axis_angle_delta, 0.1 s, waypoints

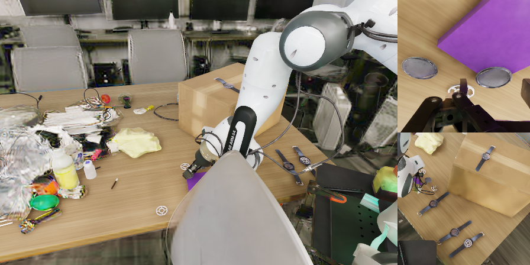R 636 -104 32, 53 -9 -85, 16 99 0, 58. Camera 309 544 700, 35 -76 -55, -90 -43 3

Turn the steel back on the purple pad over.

position: 0.6 0.1 -1.4; rotation: -0.04 -0.81 -0.59 1.2
